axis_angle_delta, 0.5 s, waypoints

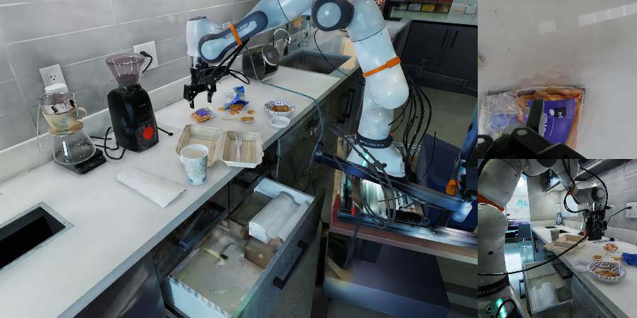R 700 45 103, 4 -1 -100, 48 87 1, 85. Camera 173 1139 630, 26 -79 -56, -95 -31 0

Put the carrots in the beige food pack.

position: 4.1 -5.8 -2.1; rotation: 0.11 0.26 -0.96 11.6; gripper: 8.4
